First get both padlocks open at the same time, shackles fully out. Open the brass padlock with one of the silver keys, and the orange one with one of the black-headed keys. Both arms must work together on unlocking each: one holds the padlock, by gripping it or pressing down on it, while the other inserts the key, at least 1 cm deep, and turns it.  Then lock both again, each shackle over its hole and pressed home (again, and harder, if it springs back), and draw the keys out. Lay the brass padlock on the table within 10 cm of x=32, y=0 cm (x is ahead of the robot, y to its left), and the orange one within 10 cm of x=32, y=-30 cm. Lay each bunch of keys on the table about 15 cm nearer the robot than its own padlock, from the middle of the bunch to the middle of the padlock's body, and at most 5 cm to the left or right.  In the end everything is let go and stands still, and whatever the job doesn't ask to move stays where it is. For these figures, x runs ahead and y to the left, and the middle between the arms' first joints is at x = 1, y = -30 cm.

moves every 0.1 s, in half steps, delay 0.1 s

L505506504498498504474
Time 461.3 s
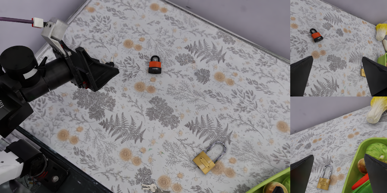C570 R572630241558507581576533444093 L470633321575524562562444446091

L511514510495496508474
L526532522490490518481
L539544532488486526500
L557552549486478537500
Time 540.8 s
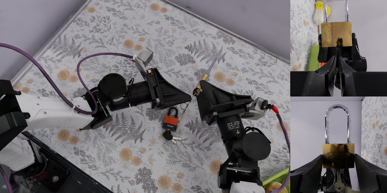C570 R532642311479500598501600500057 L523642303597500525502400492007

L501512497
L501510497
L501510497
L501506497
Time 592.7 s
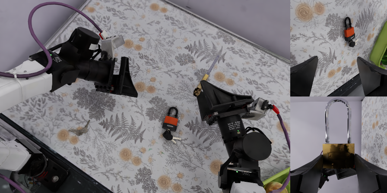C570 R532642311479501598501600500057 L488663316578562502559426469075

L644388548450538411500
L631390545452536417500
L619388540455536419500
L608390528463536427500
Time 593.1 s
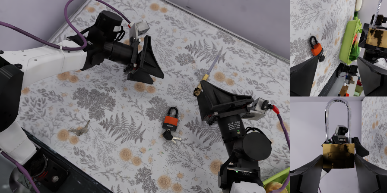C570 R532642311479501598501600500057 L511657328595527482526404492075

L598394520469536432500
L598402494479534445500
L599410480488530455500
L581424467496524467500
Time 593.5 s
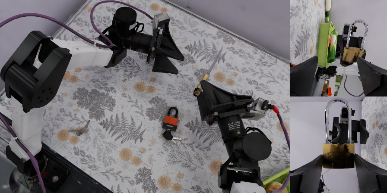C570 R532642311479501598501600500057 L525652331596504473506400505075

L562438463502518477500
L532452475504512483500
L514466489507508488500
L504478500506504491500
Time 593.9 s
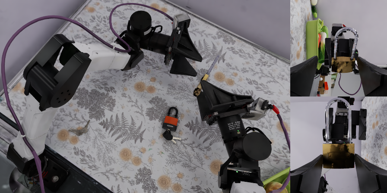C570 R532642311479501598501600500057 L533646326594497466500400507075

L502484499506504491500
L502484499506504491500
L502484499506504491500
L502486499506504494500
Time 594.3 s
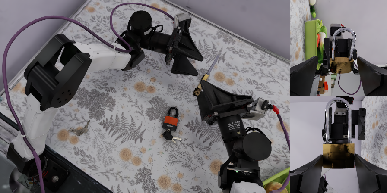C570 R532642311479501598501600500057 L533646326594496466498400507075

L499488498504504495500
L498492497
L498498497
L498502497
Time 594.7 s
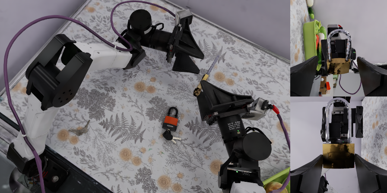C570 R532642311479501598501600500057 L533644327594494465495400504075

L499504498
hold
hold
hold
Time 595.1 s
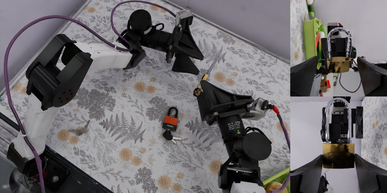C570 R532642311479501598501600500057 L533644326593494464496400504075

L502500499502498503500
L505496497506498506500
L506494494509498506500
L507488493512498507500
L505478492512498504500
L505468492512498500500
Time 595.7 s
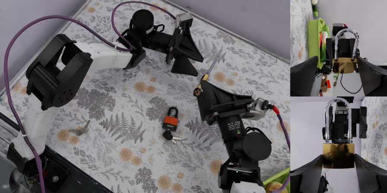C570 R532642311479501598501600500057 L534648326593500464501400504075

L502460492511498498500
L502454492511498495500
L509452487510498494500
L518450484510498494500
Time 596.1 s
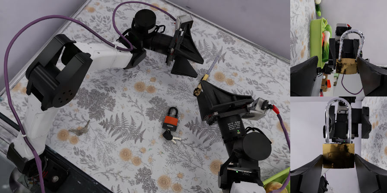C570 R532642311479501598501600500057 L534649326593501464503400504075

L532454475510498494500
L539464472508498495500
L538472474505498497500
L534478478
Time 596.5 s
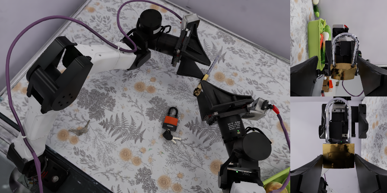C570 R532642311479501598501600500057 L539645322593500463501400501075

L522482490
L511488498
L505492504
L502494503
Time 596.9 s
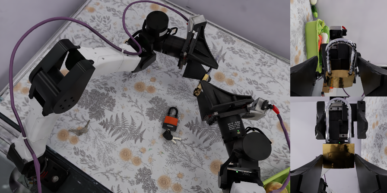C570 R532642311479501598501600500057 L542644320593500463500400500075

L502494503
L501494502
L501494502
L500492500
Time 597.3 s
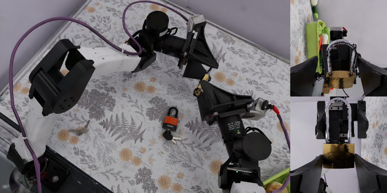C570 R532642311479501598501600500057 L542644321593501464501400500075

L500492500
L499490498
L499490498
L499490498
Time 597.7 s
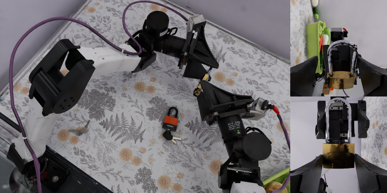C570 R532642311479501598501600500057 L542644321594501465501400500075

L499490498
L498488497
L498486494
L500490496
L500496496
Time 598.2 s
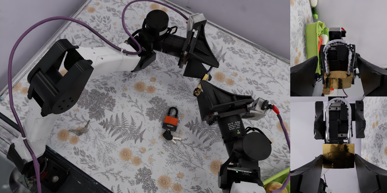C570 R532642311479501598501600500057 L542642321594500465499400499075

L501504497
L501508497
L501508497
L501508497
L501508497
L502508499
L500508500
L500508500
L500508500
L500506500
L500506500
L500506500
L500506500
L500506500498500501460
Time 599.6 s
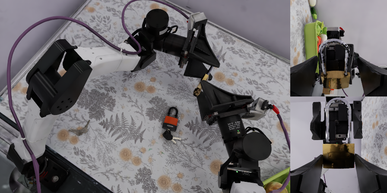C570 R532642311479501598501600500057 L542641320594500465500400499070

L500506500498500501460
L500506500498500501460
R500504500 L500504500500500500460
R500504500 L500504500500500500460
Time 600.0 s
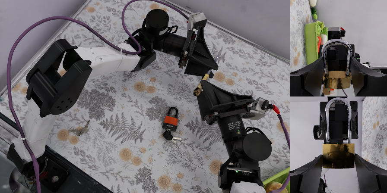C570 R532642311479500598501600501057 L542642320594500465500400499046

L500504500500500500460
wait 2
R501504502 L498504497499500498490
R503504505 L495502496498500497490
R504504507 L493502493
R504500509 L494498490
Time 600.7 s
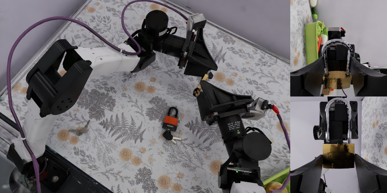C570 R532643310478501598501600499057 L541643320594500466500400501046

R504496509 L496494491
R504492509 L498490489503502498490
R504490509 L499488491
R504490509 L501488490504504500490
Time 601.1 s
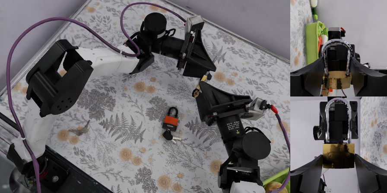C570 R531644310477502597501600498057 L541644320594500467500400501046

R504490509 L500488488506504501490
R504490509 L500488488507504503490
R504488507 L500484488506504501490
R503484505506502498490 L500482488505504497490
R502484503506502498490 L499480487504506495490
